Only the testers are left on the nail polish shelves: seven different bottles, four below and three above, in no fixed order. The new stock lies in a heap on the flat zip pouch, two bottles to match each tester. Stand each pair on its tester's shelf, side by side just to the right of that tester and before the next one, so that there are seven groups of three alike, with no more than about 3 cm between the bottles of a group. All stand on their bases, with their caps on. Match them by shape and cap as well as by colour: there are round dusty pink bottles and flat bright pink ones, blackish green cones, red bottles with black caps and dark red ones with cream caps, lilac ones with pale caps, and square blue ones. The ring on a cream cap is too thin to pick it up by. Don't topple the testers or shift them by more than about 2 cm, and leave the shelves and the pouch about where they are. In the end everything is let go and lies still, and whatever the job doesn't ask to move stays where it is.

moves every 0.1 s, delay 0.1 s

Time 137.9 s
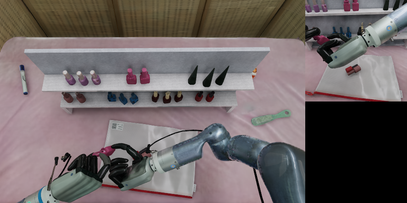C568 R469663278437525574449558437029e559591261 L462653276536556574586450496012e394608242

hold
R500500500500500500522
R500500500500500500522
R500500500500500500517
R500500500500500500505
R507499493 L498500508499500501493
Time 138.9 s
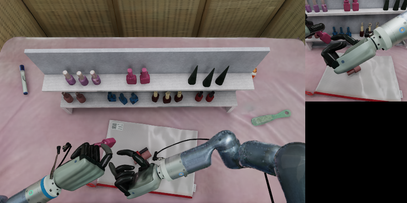C568 R477660271437524573448557436037e568588258 L466652286530563571590456501012e397599248

R553498492486511501500 L539480538492495509493
R556499502482513502500 L543476537491496509493
R554499509480514503500 L543474536491496510493
R554501515481514503500 L545473533491495510493
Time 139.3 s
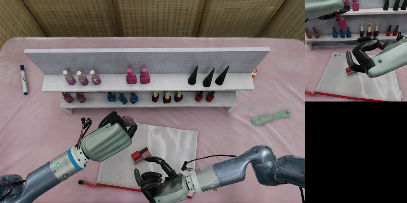C568 R498659270448541575435538434037e580587253 L481644302515575564594470513012e409580255

R554501516482514503500 L547473531491494511493
R555502516482514502500 L551477527491494512493
R556502515482514502500 L553480526491494512493e552458494
R557503514482513502500 L550490525492494511493e553473494
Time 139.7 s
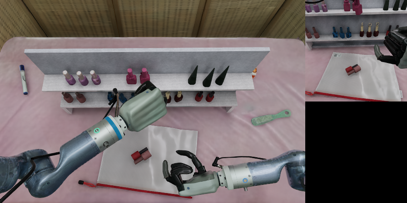C568 R517660275459558571423520439037e588589248 L498637313497583555596487525012e425562257

R558503513482512502500 L545497525493494510493
R553502511485511502500 L522506522496496506493
R549502509487510502500 L499508523499498503493
R538502505490508501500 L490508515
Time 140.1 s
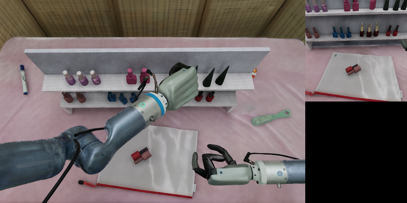C568 R538660280468573560413502450037e593593243 L511636323484586548595499532012e441557255

R530502504493505501500 L495503506
R516501502496503501500
R506501501
hold
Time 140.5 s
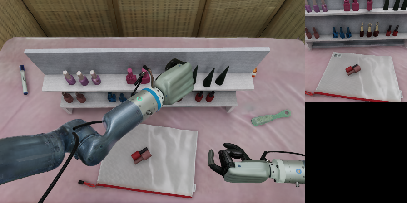C568 R548661281470578555410496456037e596597240 L509637326483586548594500533012e440558256

hold
R502501501
R502501501
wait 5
L495500505
L489500511501500499493
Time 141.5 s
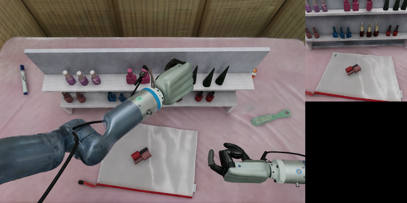C568 R548661281471578555410497456037e596597239 L509638326483586548594500533012e439559257

L486501513
L487502512501500498493
L493503508
L495505505
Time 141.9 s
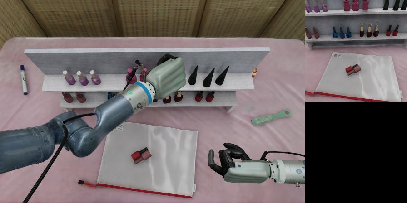C568 R548661281471578555410497457037e596597239 L504639331485586549594498533012e434562258

L499504501
hold
hold
hold
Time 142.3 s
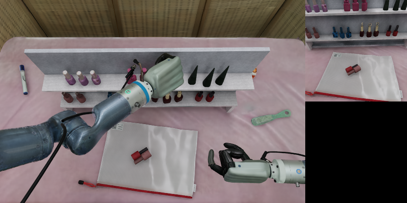C568 R548661281471578555410497457037e596597239 L504639331485586549595498533012e433563259

R500500500495502502482 L500501499500500500523
R500500500491505505482 L500501499500500500523
R499499499489507507492 L500500499500500501513
R498499499487508508500 L499500500500500501505
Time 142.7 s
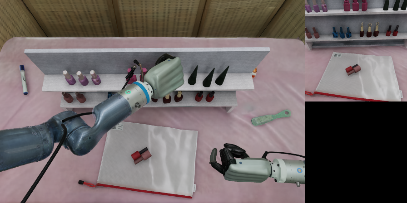C568 R549661281470582549408490462025e596598239 L504640331485586549595498533021e433563259

R497499500485510509500 L502494493
R498499500483511510500 L504488487
R499499499481512511500 L506483480497496498500
R499499500481513512500 L505482476493492496500
